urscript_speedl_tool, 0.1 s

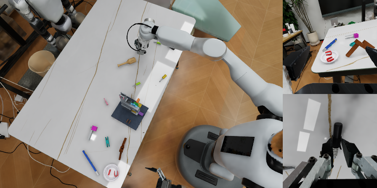R -17 1082 690, -17 95 25, -97 -20 10, 21. L 2 962 -120, -94 3 33, 33 24 91, 102. Camera 1100, 0 95 31, 100 0 0

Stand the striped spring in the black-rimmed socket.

speedl(in_tool([0.000, 0.000, 0.000, 0.00, 0.00, 0.00]), a=5) # right
rq_move(255) # right
speedl(in_tool([0.000, 0.000, 0.000, 0.00, 0.00, 0.00]), a=5) # left
rq_move(0) # left
